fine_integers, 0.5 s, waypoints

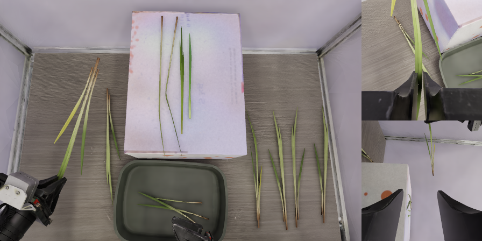R 170 -4 260, 37 93 3, -8 0 100, 52. L 281 262 296, 79 -36 -50, -41 -91 1, 5. Camera 298 -5 851, 21 -2 -98, -1 -100 2
16990,-363,26039,2987,19666,19898,5169,28066,26205,29649,24871,-5311,14428,546

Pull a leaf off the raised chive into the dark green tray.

16990,-363,26040,2990,19683,19885,5172,24416,14820,29300,21023,-13023,9112,300
